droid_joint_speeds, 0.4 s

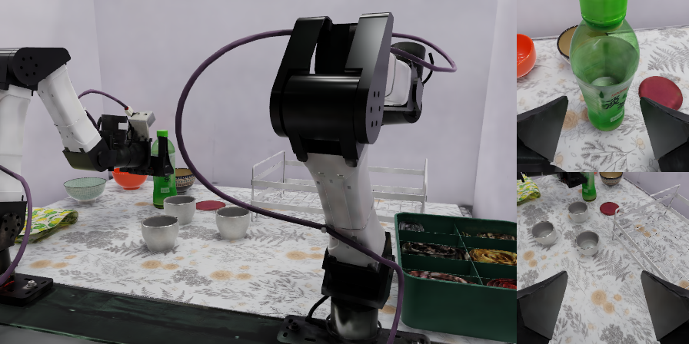R joints -13 56 43 -10 -66 -20, 278 -213 255, 57 81 -16, 82 -57 0, 86. L joints -7 104 42 54 0 0, 486 250 117, 98 -11 -15, -11 -99 0, 85. Camera -545 -325 374, 94 27 -23, 27 -96 0

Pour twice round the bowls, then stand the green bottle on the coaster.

[0.00, 0.00, 0.00, 0.00, 0.00, 0.00, 0.00, 0.00, 0.15, 0.18, -0.03, -0.01, 0.00, 0.00]
